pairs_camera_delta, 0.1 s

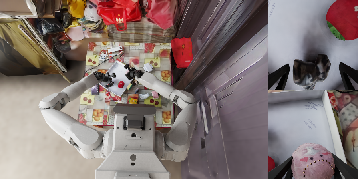R -57 -158 1470, -48 -17 86, 68 -70 24, 62. L -222 -76 1469, 40 17 90, 31 90 -31, 89. Camera 1416, 0 -32 -95

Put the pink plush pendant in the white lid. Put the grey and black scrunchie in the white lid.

R: position x=-4 y=+7 z=+15 rotation rx=-0.7 ry=-0.2 rz=-0.9 grip=-11 | L: position x=-6 y=-13 z=-25 rotation rx=+0.5 ry=-0.3 rz=-0.4 grip=+1
